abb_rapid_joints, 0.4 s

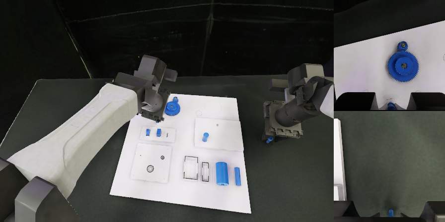R joints -14 117 87 -46 0 0, 391 -345 26, 25 -6 -97, -23 -97 0, 35. L joints -26 138 122 -45 0 0, 493 7 36, 44 -21 -87, -44 -90 0, 11. Camera 182 -21 533, 57 -1 -82, -7 -100 -4
T_ROB_R: MoveAbsJ [-13.8,116.8,87.4,-45.7,-0.3,-0.2], vmax, fine, tool0;
T_ROB_R: g_MoveTo 34.9;
T_ROB_L: MoveAbsJ [-26.1,138.3,122.1,-44.8,0.1,-0.4], vmax, fine, tool0;
T_ROB_L: g_MoveTo 10.6;

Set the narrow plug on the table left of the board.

T_ROB_R: MoveAbsJ [-13.7,114.9,93.5,-53.5,-0.2,-0.1], vmax, fine, tool0;
T_ROB_R: g_MoveTo 34.4;
T_ROB_L: MoveAbsJ [-25.8,137.7,127.5,-50.9,0.4,0.2], vmax, fine, tool0;
T_ROB_L: g_MoveTo 0.0;
